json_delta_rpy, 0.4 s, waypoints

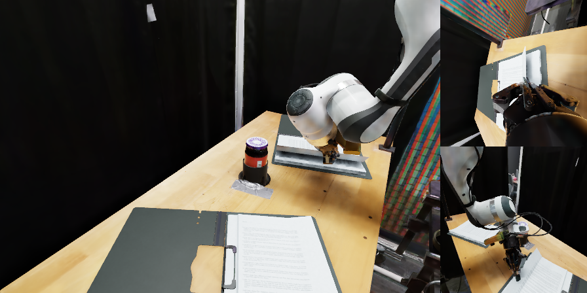R 486 -111 55, -18 -71 -69, -26 71 -66, 2. Camera 358 661 474, 55 -67 -50, -77 -63 -1

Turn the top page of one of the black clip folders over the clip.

{"arm": {"position": {"x": 11.8, "y": -17.8, "z": 43.5}, "rotation": {"roll": 6.9, "pitch": 2.8, "yaw": 0.5}, "grip": 0.00}}
